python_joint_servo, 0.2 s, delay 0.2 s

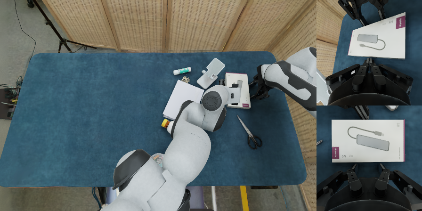R joints -51 58 35 -81 -21 126 -146, 657 -504 17, 2 24 -97, 100 -9 0, 60. L joints -52 72 11 -61 -35 174 30, 656 -351 23, 49 -44 -75, -85 -5 -53, 1. Camera 245 -13 868, 36 0 -93, 0 -100 0
right.servo_j([-0.890, 1.018, 0.608, -1.414, -0.359, 2.200, -2.549])
right.gripper.move(0.060)
left.servo_j([-0.907, 1.263, 0.196, -1.073, -0.605, 3.033, 0.532])
left.gripper.move(0.001)

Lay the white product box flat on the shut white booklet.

right.servo_j([-0.887, 1.018, 0.611, -1.417, -0.358, 2.199, -2.545])
left.servo_j([-0.907, 1.260, 0.193, -1.077, -0.605, 3.036, 0.534])
left.gripper.move(0.000)
